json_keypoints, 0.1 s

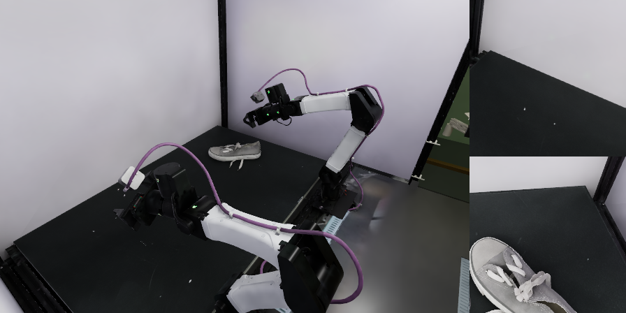R 404 -345 232, 87 -20 -46, -18 -98 8, 87. L 336 325 272, 96 15 -23, 21 -92 32, 87. Camera -208 594 740, 51 -67 -54, -80 -60 -1
{"right": {"points": [299.7, -321.8, 287.2, 413.3, -292.8, 227.7, 393.8, -398.1, 236.2]}, "left": {"points": [220.5, 307.9, 298.6, 347.6, 275.8, 288.8, 324.6, 374.9, 254.3]}}

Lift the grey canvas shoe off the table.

{"right": {"points": [343.6, -336.6, 292.9, 422.3, -297.2, 195.2, 431.4, -401.4, 219.6]}}
